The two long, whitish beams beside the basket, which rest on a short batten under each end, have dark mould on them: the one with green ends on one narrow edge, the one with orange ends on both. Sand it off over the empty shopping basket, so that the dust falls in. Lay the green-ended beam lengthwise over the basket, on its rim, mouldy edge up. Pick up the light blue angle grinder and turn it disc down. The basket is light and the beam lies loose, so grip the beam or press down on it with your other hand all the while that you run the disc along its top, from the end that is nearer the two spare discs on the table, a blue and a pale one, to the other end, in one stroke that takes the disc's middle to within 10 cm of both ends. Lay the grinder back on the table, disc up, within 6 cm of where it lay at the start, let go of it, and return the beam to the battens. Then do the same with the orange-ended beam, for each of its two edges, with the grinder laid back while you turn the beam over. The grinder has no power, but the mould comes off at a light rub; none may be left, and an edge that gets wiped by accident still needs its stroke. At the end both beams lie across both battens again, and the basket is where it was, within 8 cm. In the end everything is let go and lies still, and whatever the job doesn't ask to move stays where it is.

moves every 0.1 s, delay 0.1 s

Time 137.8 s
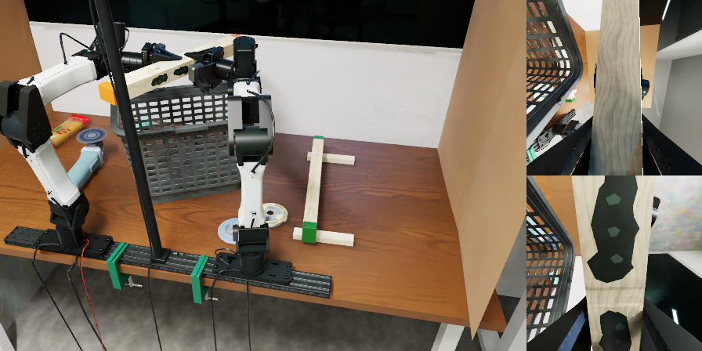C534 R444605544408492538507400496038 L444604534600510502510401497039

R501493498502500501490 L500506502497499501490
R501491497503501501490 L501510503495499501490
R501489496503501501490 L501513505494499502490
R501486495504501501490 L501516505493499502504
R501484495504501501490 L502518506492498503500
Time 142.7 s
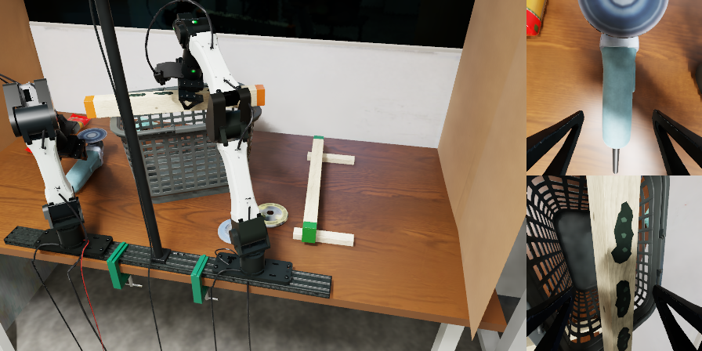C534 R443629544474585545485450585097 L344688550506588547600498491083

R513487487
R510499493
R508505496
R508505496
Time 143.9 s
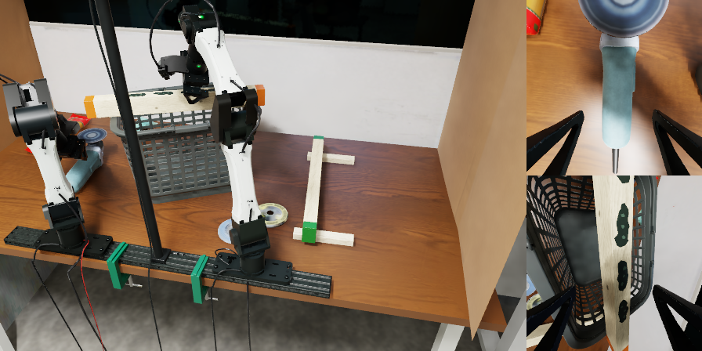C534 R447623540474583549486446583097 L344688550506588547600498492083

hold
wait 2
L500504501
L500508502
L501519504501501500500
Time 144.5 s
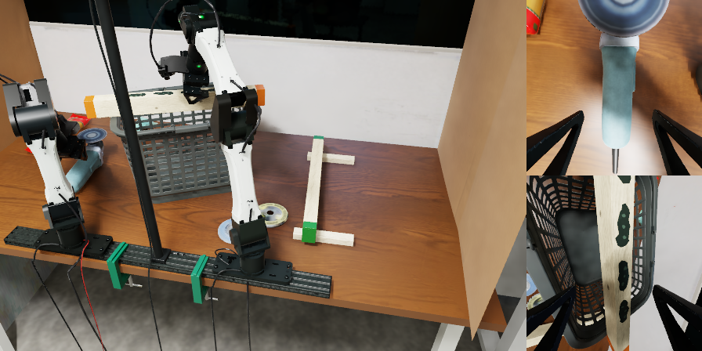C534 R447623540473583549486447583097 L344689550506588547600498492083

L502529504
L503536502
L504538501498502499500
L504536500
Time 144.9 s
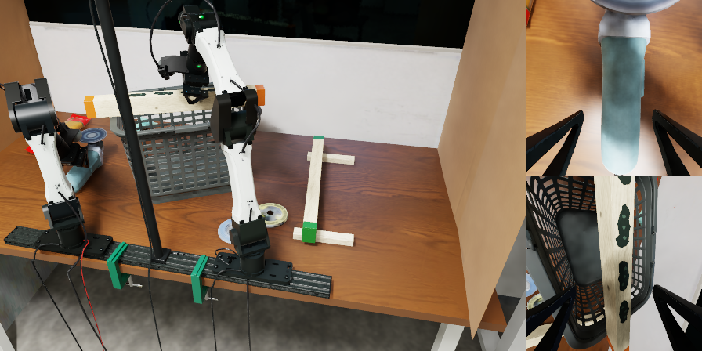C534 R447623539473583548486447583097 L343698552505588548600499492083

L504534500
L504526499
L504519499
L503510499
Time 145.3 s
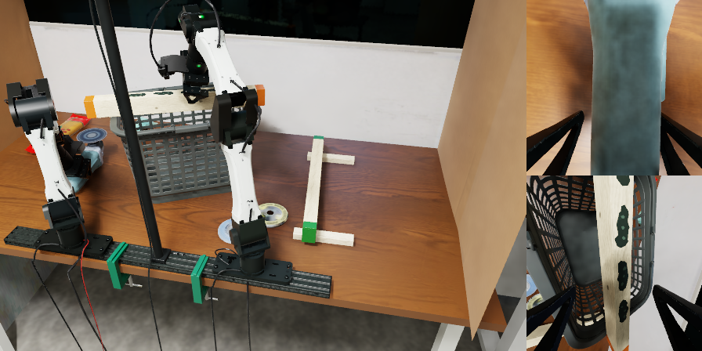C534 R447623540473583549486446583097 L344709552506588547600498491083

L503505500
L504504499
L504504499
L504504499
L504504499
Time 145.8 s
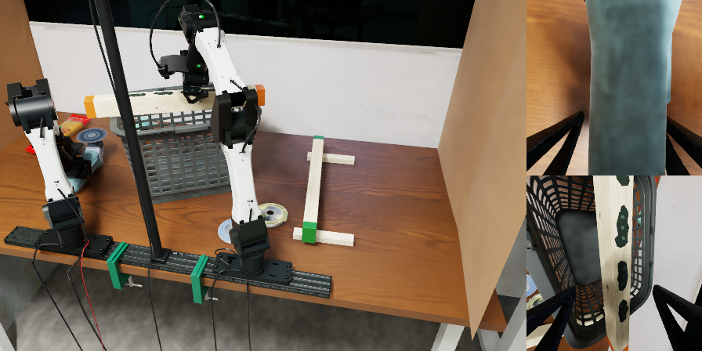C534 R447623540473583549486446583097 L343709552506588547600498491083

L504504498500501500460
L504504498500501500460
L501505496499500500460
L499505496498500500460
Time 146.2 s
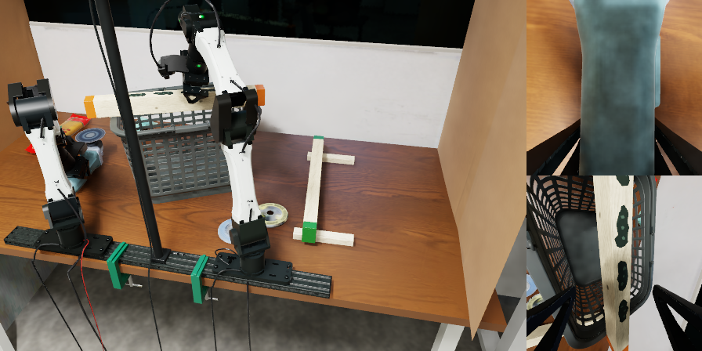C534 R447623540473583549486446583097 L345709553507587548599498490056

L499505496498500500460
L500505496498500500460
R499498499499503505500 L499484509505501500490
R498495498498505509500 L499464521512503500490
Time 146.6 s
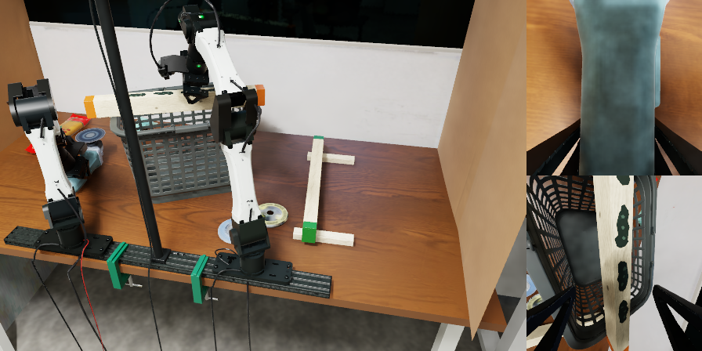C534 R446623540473583549486447583097 L345709553507587548599498490056

R496492497496508515500 L499439527516504500490
R494489494495510519500 L500415533521505501490
R493486492493512523500 L500402533522505501490
R493482489492513526500 L497392538525505503490
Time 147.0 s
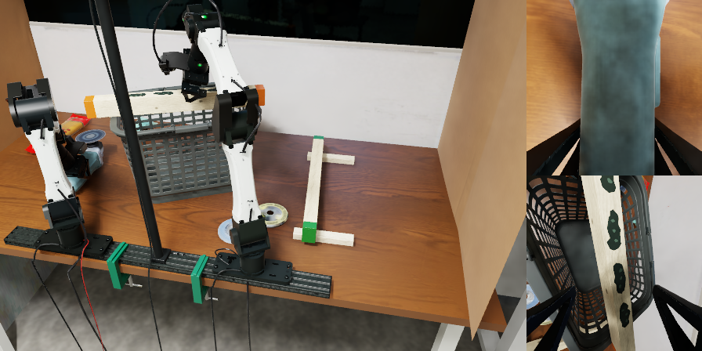C534 R445622541466581548498449586097 L346707550509590542599495490056

R493478488492514528500 L494372545530506506490
R492478487491515529500 L492352553535508508490
R492478487489514530500 L491329559541510511490
R492478487488514530500 L493315561546513513490
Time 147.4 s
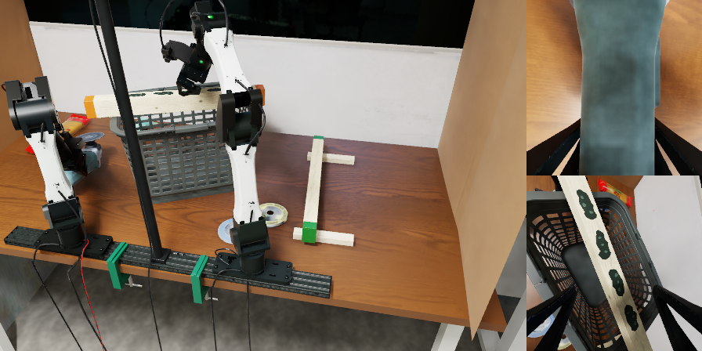C534 R444617540453574549522457587097 L347698544510595530599492492056

R493478488487514530500 L499309553547515513490
R493478487486513531500 L506310541545516513490
R494477487485513531500 L516316529543516512490
R495476487484513531500 L523320522542517512490
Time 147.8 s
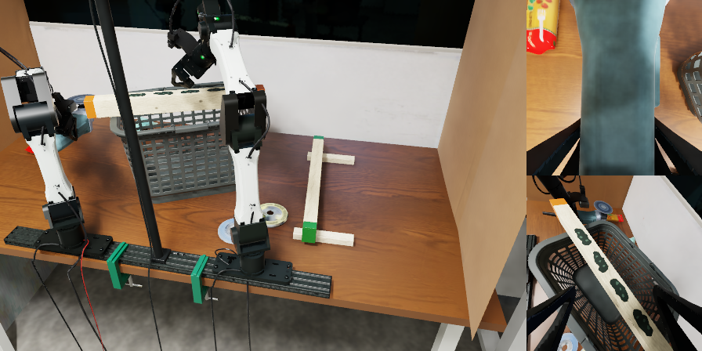C534 R442611540440563550545475586097 L343668552506592538599500485056

R495476488484512531500 L533325515543517510490
R496476488483511531500 L541331510544517508490
R497477488483510530496 L551346504542516504490
R498477488482510530500 L560360496540515501490
